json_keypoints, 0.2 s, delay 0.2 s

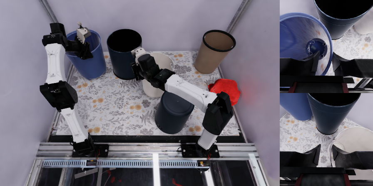R 393 33 227, 77 41 -49, 50 -86 7, 42. L 507 327 257, 57 -55 -61, -73 -68 -6, 42. Camera -123 13 858, 51 2 -86, 1 -100 -2
{"right": {"points": [300.7, -15.5, 285.9, 378.0, 60.0, 225.2, 409.0, 6.5, 229.7]}, "left": {"points": [438.9, 393.1, 330.9, 484.5, 306.3, 255.2, 529.5, 348.4, 259.1]}}

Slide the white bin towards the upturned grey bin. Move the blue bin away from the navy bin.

{"right": {"points": [300.0, -15.9, 289.8, 378.4, 59.4, 230.2, 409.1, 5.4, 234.9]}, "left": {"points": [438.6, 393.1, 337.0, 485.8, 306.8, 261.5, 531.1, 349.3, 267.0]}}
